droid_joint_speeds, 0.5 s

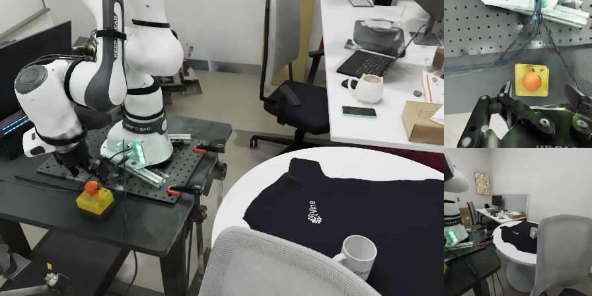R joints -97 -19 -4 -172 -3 141 -2, -46 -241 210, 3 24 -97, 99 -11 0, 88. Camera 517 -877 907, -24 76 -61, 95 31 0

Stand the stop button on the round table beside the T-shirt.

[0.01, 0.50, 0.00, 0.03, 0.04, 0.47, -0.02, 0.00]
